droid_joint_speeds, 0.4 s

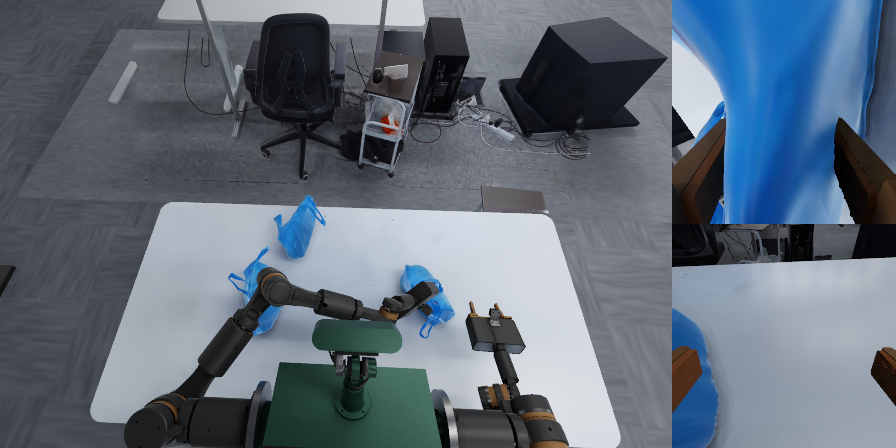R joints 99 -86 69 141 -27 -56 -157, 348 -434 131, 93 -2 -37, -3 -100 -3, 72. L joints -46 124 27 -70 -81 36 28, 377 -251 110, 34 -52 -79, -42 66 -62, 35. Camera 19 31 1210, 49 2 -87, 4 -100 0

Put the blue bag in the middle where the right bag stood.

[0.00, 0.00, 0.00, 0.00, 0.00, 0.00, 0.00, 0.00, 0.01, -0.01, 0.01, 0.01, 0.00, -0.01, 0.02, 1.00]
